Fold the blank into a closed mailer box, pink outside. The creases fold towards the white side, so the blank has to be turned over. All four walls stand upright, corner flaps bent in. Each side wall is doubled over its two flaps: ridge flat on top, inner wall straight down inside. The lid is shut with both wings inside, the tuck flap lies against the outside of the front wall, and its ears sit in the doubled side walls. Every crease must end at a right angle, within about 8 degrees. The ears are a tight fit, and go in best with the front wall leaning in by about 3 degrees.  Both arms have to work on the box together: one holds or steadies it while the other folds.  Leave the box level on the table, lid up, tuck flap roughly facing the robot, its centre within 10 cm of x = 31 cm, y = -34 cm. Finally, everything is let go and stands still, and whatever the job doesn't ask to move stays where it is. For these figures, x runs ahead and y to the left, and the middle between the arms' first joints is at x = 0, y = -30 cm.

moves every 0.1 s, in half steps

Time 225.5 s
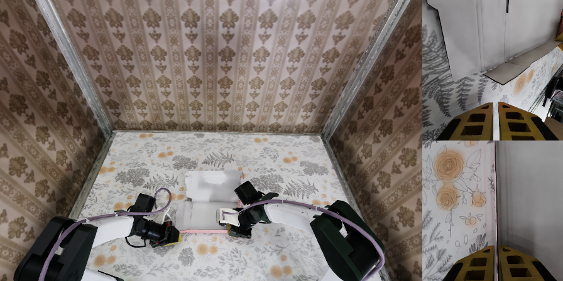C548 R515708325450587494501507600001 L473707318573568496568427500000

L503492552
L500490552
L501492546
L502492543
L502494543
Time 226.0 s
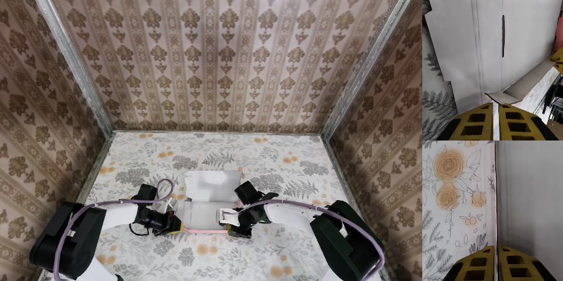C548 R515708325450587494501507600001 L474707328573568498568427498000

L499494530
L506494523
L512492516
L516494516
L518492514
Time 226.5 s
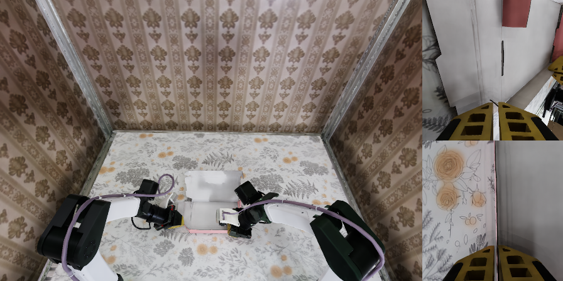C548 R515708325450587494501507600001 L475708332573568498568427498000

L521494509
L525494507
L524494510
L525492514
L518492519
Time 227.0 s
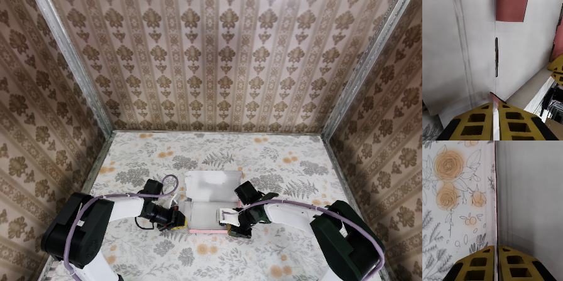C548 R515708325450587494501507600001 L477708331573568495568427499000

L513492518
L510492517
L510492517
L510492517
L510492517
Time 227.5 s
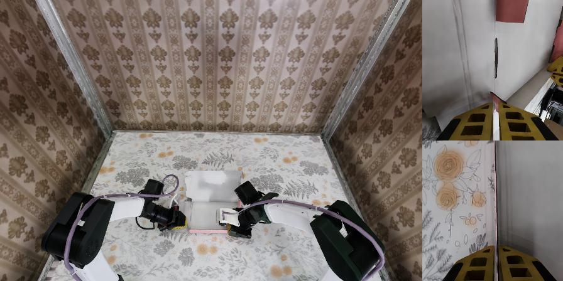C548 R515708325450587494501507600001 L478708331573568495568427501000

L510492517
L509492516
L505494511
L504496505
L504496502
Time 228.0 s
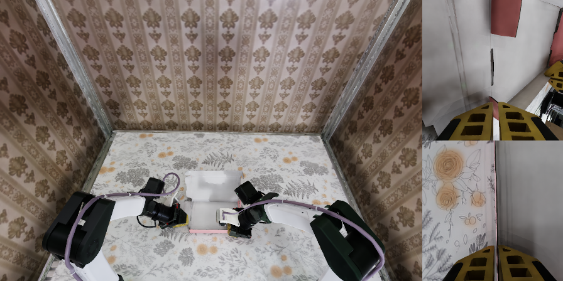C548 R515708325450587494501507600001 L479707333573568497568427500000

L503496500
L502496499
hold
hold
L502498496
L502500496
L502500496
L500500497
L500500497
L500500497
L499500496
L499500496
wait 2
R500500500503500500499 L483492500501496502500
L466482505506492505500
L450474509509490509500
R502500499504500499499 L437468508511488512500
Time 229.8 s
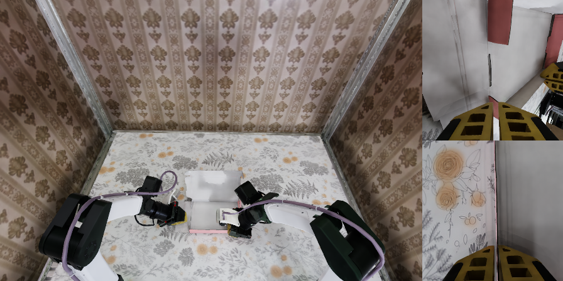C548 R515709325450587494501507600001 L476705336574567501567426499000

R502494499497500500499 L429474511515484514530
R503490500494500499499 L428484510514482517530
R500484503490500500499 L431496507513480518520
R498482501487500499499 L437508498508482519500
R498474504480500500499 L451524491503486518500
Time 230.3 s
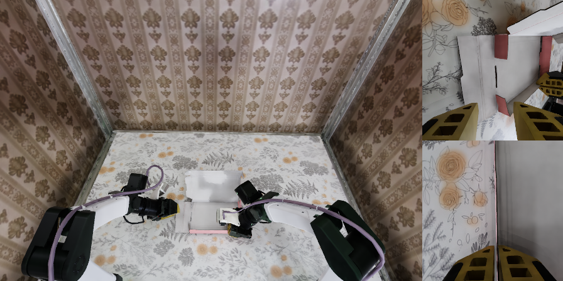C548 R515708324450586492501510600001 L468699340573567514568427497029

R497470507478500501499 L466532490502490516500
R499470508477500499499 L473534490502492516500
R499478506483500500499 L476528495503492515500
R499478506483498500499 L478530496503492515500
R499478506483498500499 L479534498501492514500
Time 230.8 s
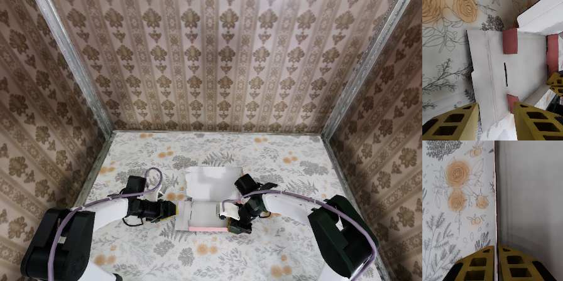C548 R515704325450585483502520598001 L467701339572568516569428497029

R499474506480498500499 L479538495501492514500
R501476504480498500499 L479540495498492514500
R501482502486498501499 L478538494498492514500
R500486500490498500499 L478532494497492512500
R500490500493498500499 L478528494498492514500
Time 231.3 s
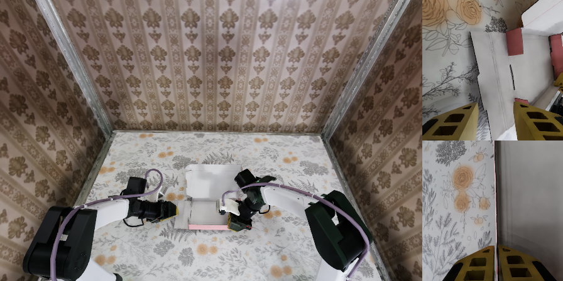C548 R515702326450584478502527596001 L467703340572568517569428496029

R500490500493500500499 L479528491497492512500
R500490500 L479528491495492514500
R500490500 L479528491495492514500
R500492500 L481524491497494512500
R498494501 L485516496497494510500
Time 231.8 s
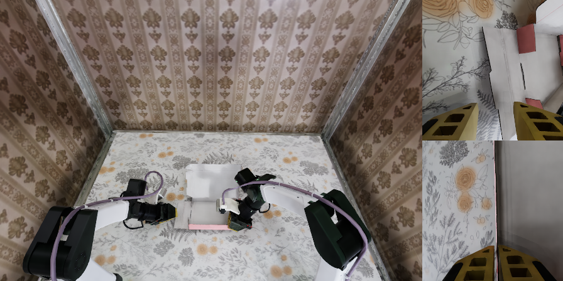C548 R515701326450583476502529596001 L465705339569570517572430498029

R498498501 L490508500499496506500
L495502504
hold
hold
hold
L510498500
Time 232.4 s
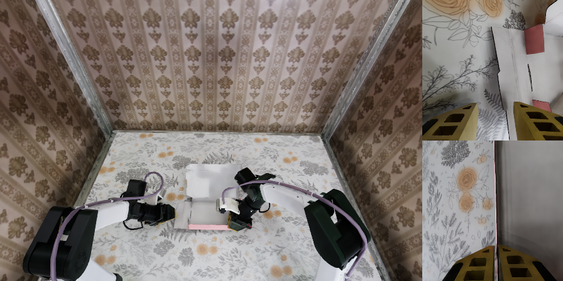C548 R515701326450583475502530595001 L464706339567573518574432499029

L517498500
L526498499
L530498498
L533498498
L533496501
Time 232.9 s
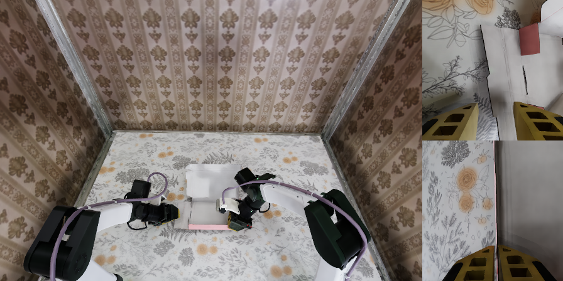C548 R515701326450583475502530595001 L468707339567572518574432500029

L526488501
L517478503
L514470502
L518460504
L522464504
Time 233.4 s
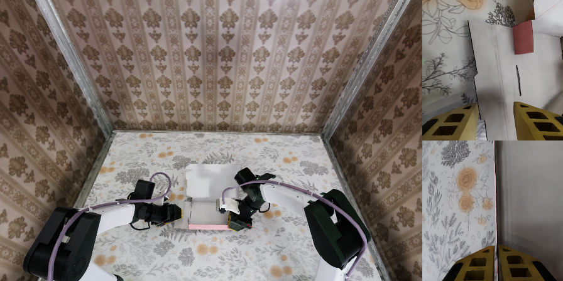C548 R515701326450583475502530595001 L470706338566573518574433502029

L524474505
L526482506
L529486506505504496500
L525484511505504496500
L525488511506504495500
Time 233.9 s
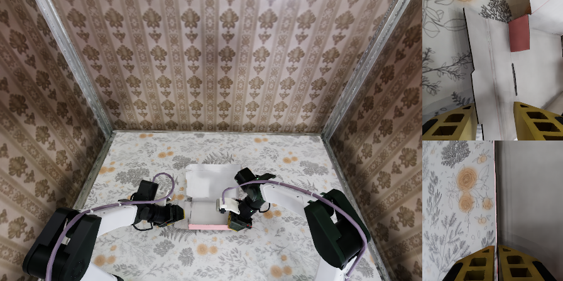C548 R515701326450583475502530595001 L473706337565574517575434502029

L525492511506502495500
L528498512506502495500
L527502510505502496500
L520504508
L515502507
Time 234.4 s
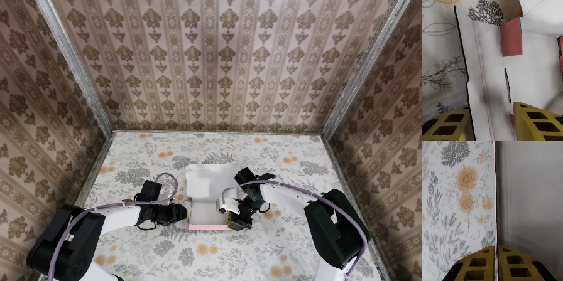C548 R515701326450583475502530595001 L476706338566573518574432502029

L511498505
L510498503
L511498502
L511498502
L508500501
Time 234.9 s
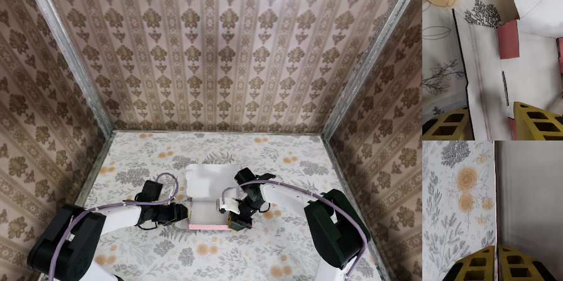C548 R515701326450583475502530595001 L476706339566572519574432501029

L504500499
hold
hold
R502508499509500499499 L504498499
R500514497514500499499 L506498498
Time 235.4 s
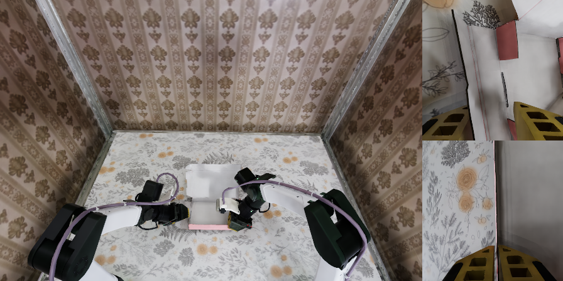C548 R515701326450583475501530595001 L477706339566572519574432500029

R504522495522500499499 L509496499
R504526495526500499499 L510494497
R503526493529502499499 L514492499504498505500
R503528493528502497499 L517490500508494511500
R501526494528504497499 L520488500513492515500
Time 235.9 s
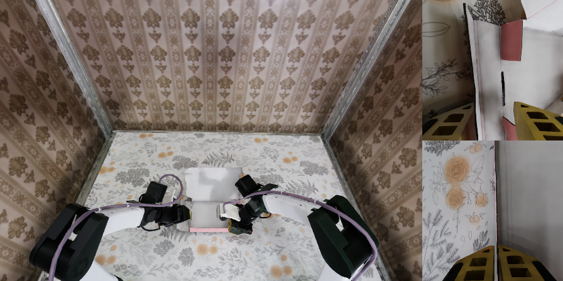C548 R515706325450585485500517599001 L477708338562576520577437501029

R499524496524504500499 L520482503518492514500
R498518494519504499499 L518480502516494508500
R498510494512504499499 L517478503518494512500
R499504496507504500499 L514476505520492518500
R504500495 L505476511524488527500
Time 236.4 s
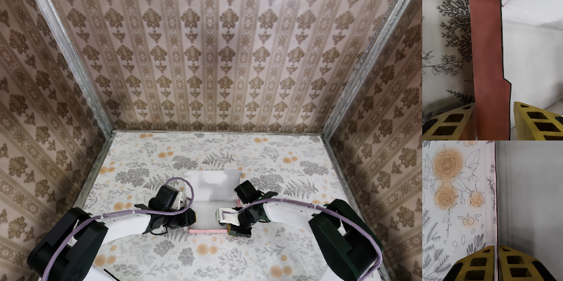C548 R515709325451587494499507600001 L482708337552581526584446498029

R505500494 L499476516525484531500
R504500492 L497474517526484533500
R504500492 L498470518525482534500
R504500495 L496468522519484523500
R503500498 L495468524514488512500
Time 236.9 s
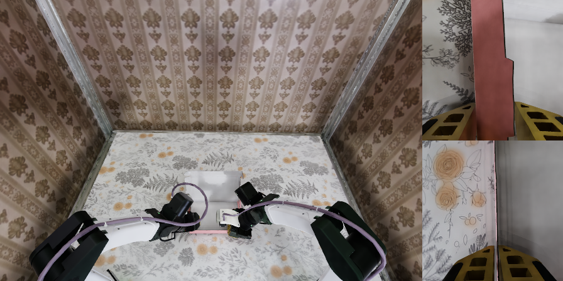C548 R515709324450586495501506600001 L483709335533587537594466496029

L494468526512490503500
L495470524511492502500
L496472522508494501500
L497472520507494500500
L497474517507494500500
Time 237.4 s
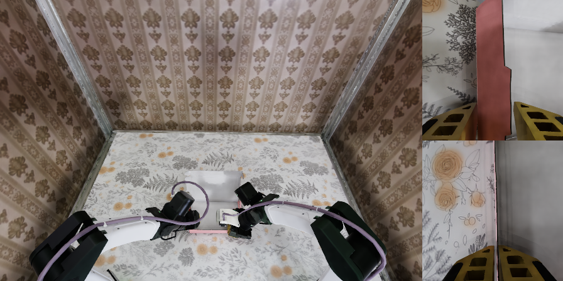C548 R515709325450587496502506600001 L483707337531586541595468497029

L498480511506496498500
L499484508
L500492507
L502496503
L504498502
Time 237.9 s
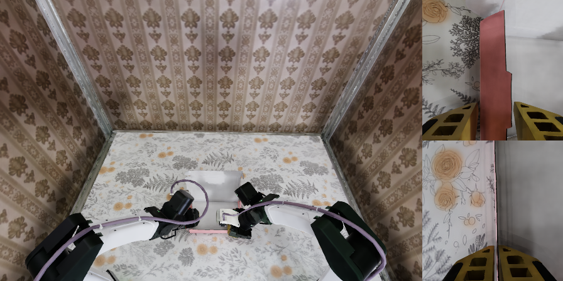C548 R515709325450587496502506600001 L482705338530585543595468498029

hold
hold
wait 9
L503478500500500507500
L506456501501500514500
L503458500501500514500
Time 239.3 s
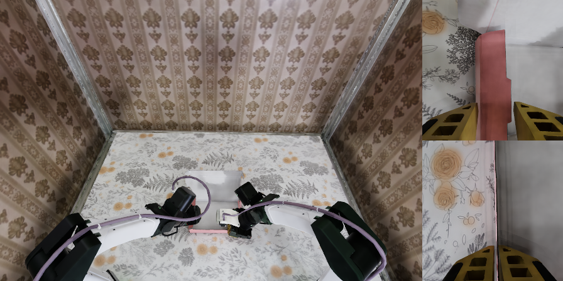C548 R515709325450587496501505600001 L484702340530585544595468498029

L497476492498500514500
L489510478492498513500
L490528475489498513500
L498528477490498510500
L500526483491498509500
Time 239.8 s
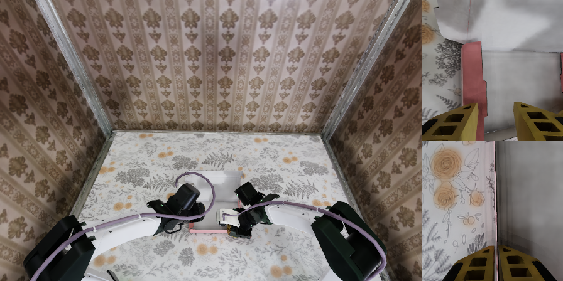C548 R515709325451587496501505600001 L488696340532583546594467496029

L498526487491498509500
L493534487493498510500
L491544487491498511500
L492548489492498513500
L492546489494498512500
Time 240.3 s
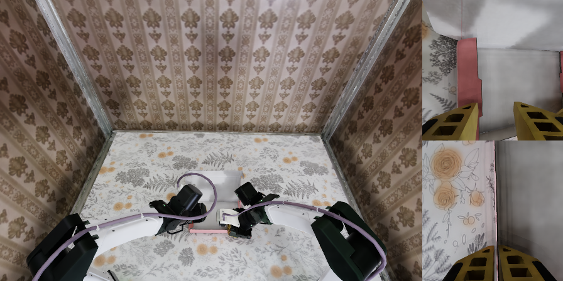C548 R515709325451587496501505600001 L489697340531584544594467497029

L491538491495498511500
L489532491497498510500
L489532491495498511500
L486534491495498511500
L486534491495498511500
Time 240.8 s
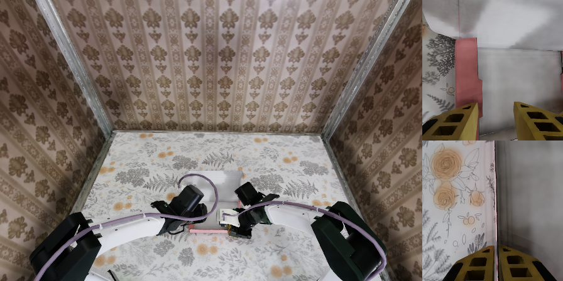C548 R515709325451587496501505600001 L490698340530584545594467497029

L486530491494498509500
L487524489496500508500
L490518490
L490514490
L493510493
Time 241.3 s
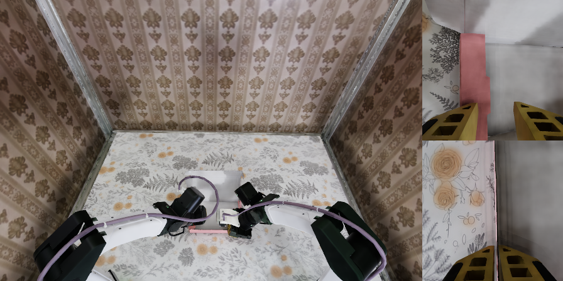C548 R515709325451587496501505600001 L489701339528585544595470498029

L495506496
L498504497
L498504497
L498504497
L498502497
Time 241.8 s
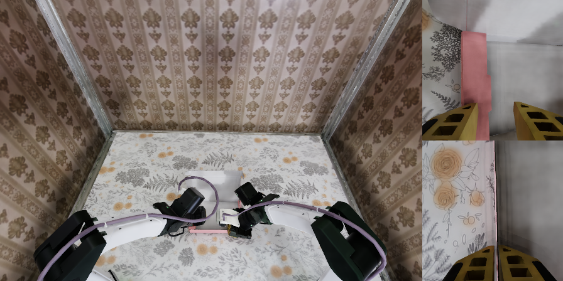C548 R515709325451587496501505600001 L488702339527586544596471498029

hold
hold
hold
R499500498503500500499 L494486499499500513500
R499500498507500500499 L490474500499500523500
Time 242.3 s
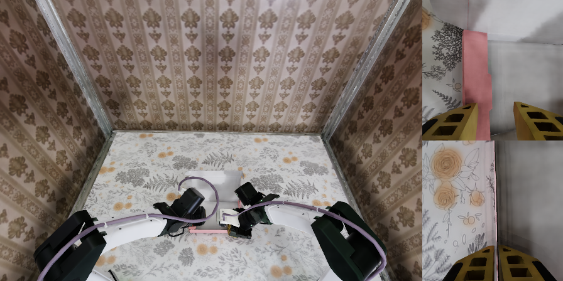C548 R515709325451587496501505600001 L488702338525587543596473498029

R499500498507500500499 L491470501501500522500
R499500498507500500499 L486474508502500523500
R500500503507502500499 L476484508501500526500
R499502506507502500499 L473490507503500528500
R499502506507502500499 L484486509502502520500
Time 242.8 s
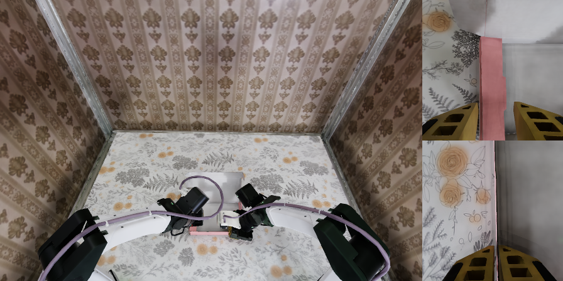C548 R516709323451587496501505600001 L484701338512590542599487499029

R497502510507502500499 L485484511503502518500
R495500511507502500499 L487482512504502516500
R497500510506502501499 L485482513504502519500
R499500508 L485484513505502521500
R500500507 L489484513504502516500
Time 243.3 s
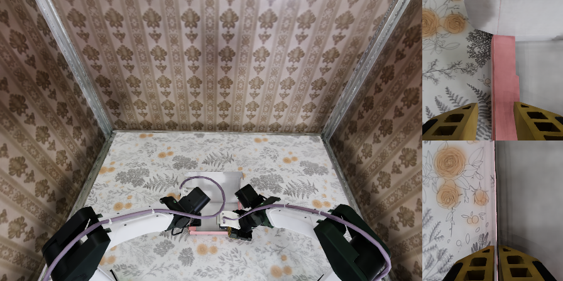C548 R515709324451587498501502600001 L481702338503591542600497499029

R501500504 L495482511504502512500
L498480511503502508500
L503480510504504505500
L504480509
L504480509
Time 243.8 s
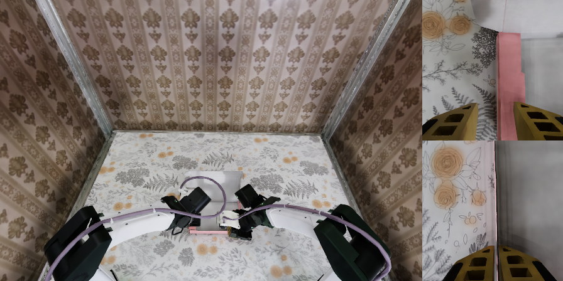C548 R515709324451587499501501600001 L480702338500591542600501498029

L504482509
L503488508
L501496502
hold
hold
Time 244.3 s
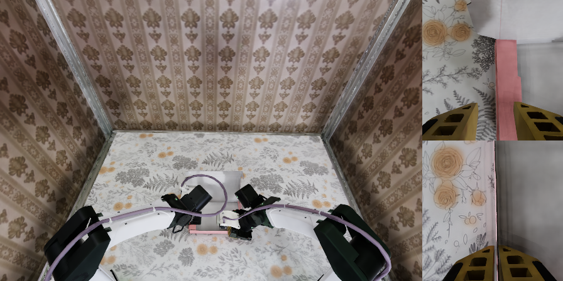C548 R515709324451587499501501600001 L480700339500590544600502497029

L500512500
L500524500
L500532500
L500532500
L499532498
L499532498
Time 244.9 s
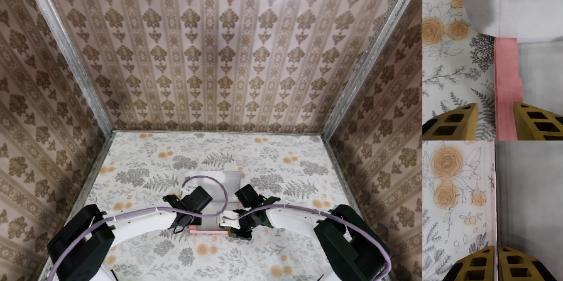C548 R515709324451587499501501600001 L481702339500590543600502497029

L499534498
L499538498
L499536498
L499534498
L498528497
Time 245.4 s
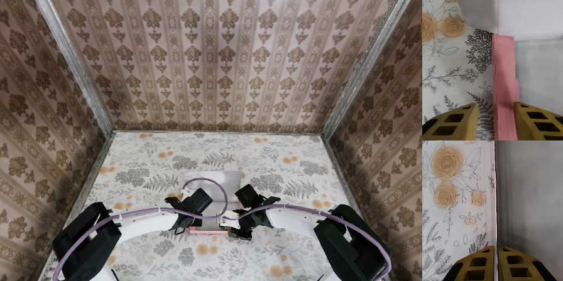C548 R515709324451587499501501600001 L481705340500590543600502497029

L495522496
L495520496
L495518496
L495518496
L494520495
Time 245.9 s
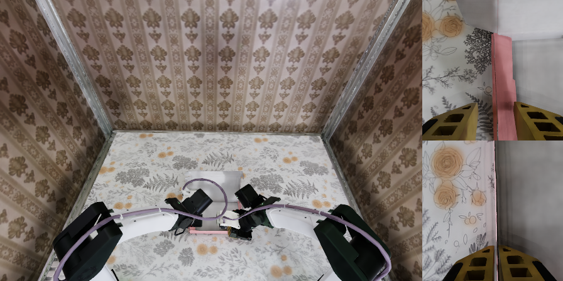C548 R515709324451587499501501600001 L481706340500590544600501497029

L495516496
L498510497
L500504500
hold
hold
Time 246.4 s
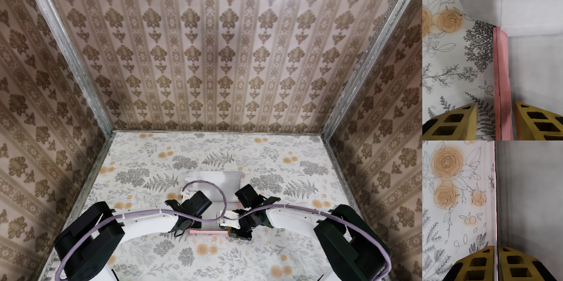C548 R515709324451587499501501600001 L480708339500590544600502497029

L500500500500498500495
L502500499500498500495
L502500499500498500494
L502500499500498500494
L502498499500498500494
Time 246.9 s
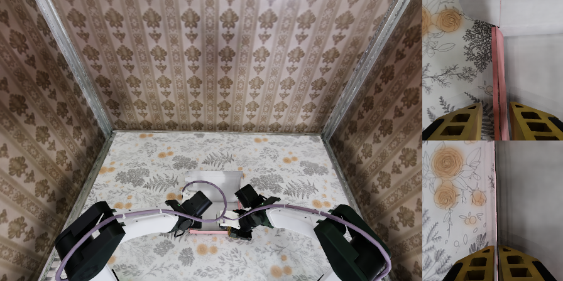C548 R515709324451587499501501600001 L481708339500590544600502497020

L500498500500498500494
L500498500500500500494
L500498500500500500494
L500498500500500500495
L500498500500500500495
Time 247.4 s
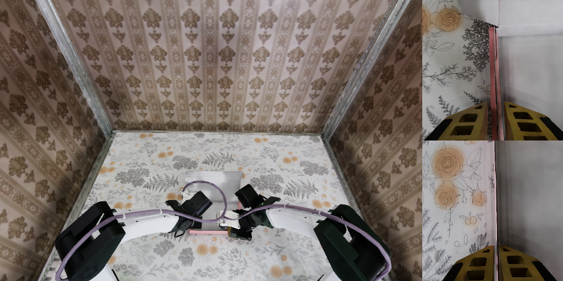C548 R515709324450587499501502600001 L481708339500590544600501497009

L498498501500500500495
hold
hold
hold
hold
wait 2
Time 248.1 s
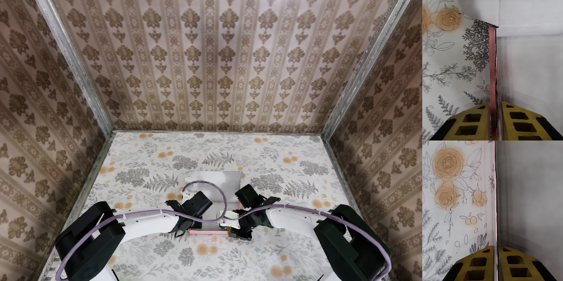C548 R515709324450587499501502600001 L481708339500590544600501498006

L500498500500502500520
L502498499500502500520
L502498499500500500512
hold
hold
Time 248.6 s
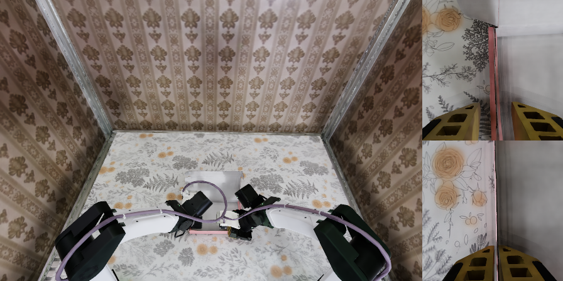C548 R515709324450587499501502600001 L481708339500590544600501497025

hold
L498480501
L497460502499500496500
L498442504500500493500
L505422506503500488500
L503426510506514481500
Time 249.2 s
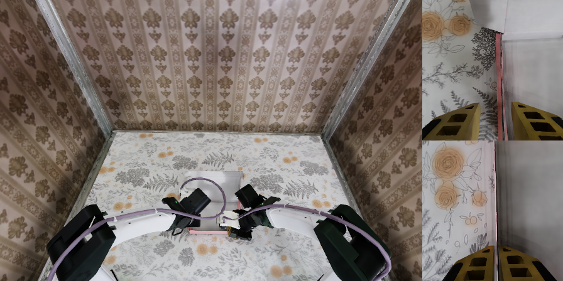C548 R515709324450587499501502600001 L479702339500590544600501497025

L499442508506528478500
R500500500497500500499 L492458506506540478521
R500500500494500499499 L492470503508546477521
R500500500492500499499 L504472505509552474511
R498500504487500499499 L514466512513554471500
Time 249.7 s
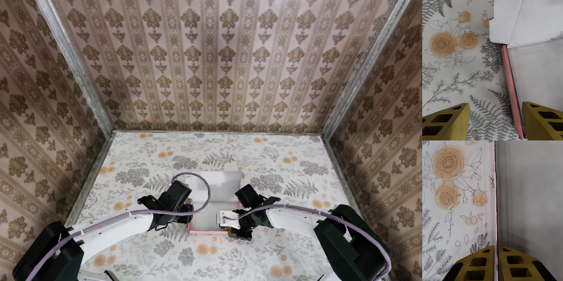C548 R515709324450587498501503600001 L473696340516588544598492479045

R498500504488500501499 L519460516515558467500
R497500507491500501499 L520458518517558466500
R496500505 L520456518517560466500
R496500505 L522456516520562466500
R495500506 L523456515520562466500
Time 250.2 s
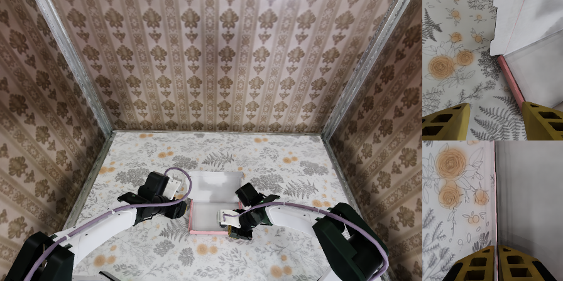C548 R515708324450587495502506600001 L470692344539583540587481455045

R495500506 L522454516521562465500
R497502502 L524452520523562464500
R498502501 L525452524523562464500
L528452529523564464500
L528450532523564464500
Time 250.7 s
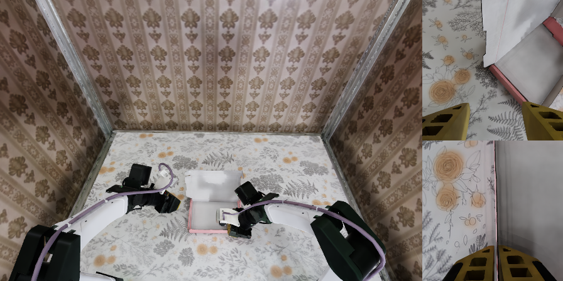C548 R515708325450586495501507600001 L468688349560574531568473431045

L526454526520562463500
L526458519518562463500
L526462516516560464500
L527464513515560462500
L527466513513558463500
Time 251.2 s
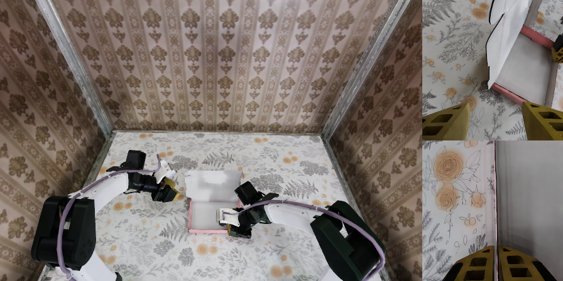C548 R515708325450586495501507600001 L469685356577562515539473412045

L525470511512558462500
L525472507510554463500
L524474500506546464500
L521474492503538466500
L517474486499526471500
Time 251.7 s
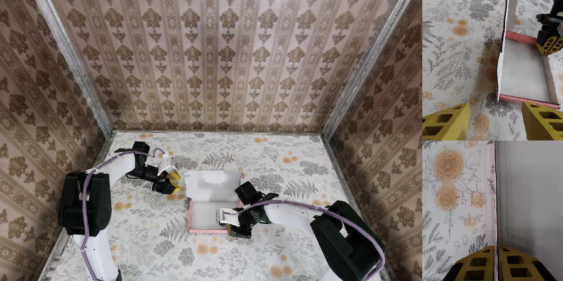C548 R515708325450586495501507600001 L471684362584554496510478403045

L515474489497522472500
L515476494497520472500
L515478504496522471500
L514480502495522472500
L514480495491514474500
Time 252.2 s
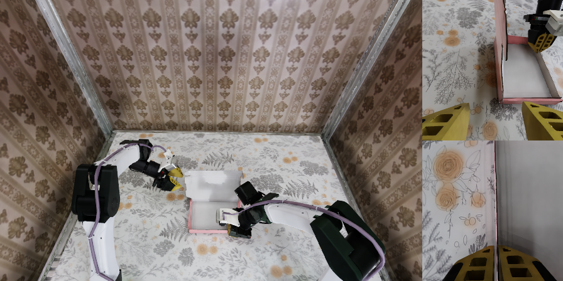C548 R515708325450586495501507600001 L472684364586549486494482402045

L511476487489506478500
L510476483488502479500
L510476490489498481500
L509478496490498483500
L510480497488496484500
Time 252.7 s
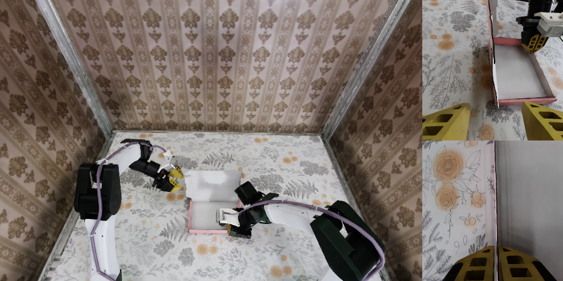C548 R515708325450586495501507600001 L472683362587546482490481402045

L509482499489496485500
L507488500491496487500
L504492502496496491500
L502494503498498494500
L501496502
